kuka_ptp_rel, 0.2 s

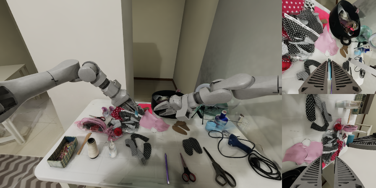R joints 40 -67 -132 -110 -31 19 8, 430 -77 185, 42 64 -64, 0 71 70, 40. L joints 3 54 66 -88 -159 51 50, 427 62 192, 20 -58 -79, 4 -80 60, 10. Base. Camera -119 28 616, 87 0 -49, 1 -100 1

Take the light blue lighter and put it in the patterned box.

R: PTP_REL {A1 0.33, A2 -0.57, A3 -0.13, A4 -0.30, A5 -0.17, A6 0.29, A7 0.11}
R: GRIP(40.8)
L: PTP_REL {A1 -1.54, A2 2.12, A3 0.79, A4 -0.17, A5 -1.72, A6 1.93, A7 1.89}
L: GRIP(0.0)
